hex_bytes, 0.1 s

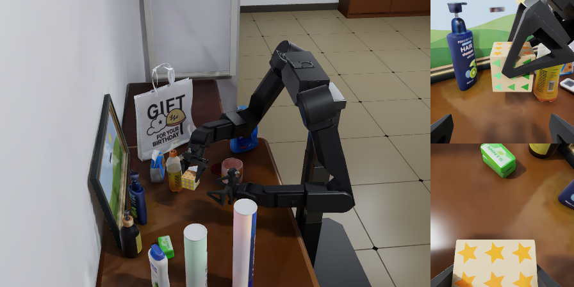R -101 1130 1405, -26 78 -57, -91 -1 41, 54. L -6 1138 1354, -93 11 35, 35 1 93, 80. Camera 1312, 0 56 83, 100 0 0

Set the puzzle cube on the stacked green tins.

80B80D7FF800800800DE48008008008008008002E4
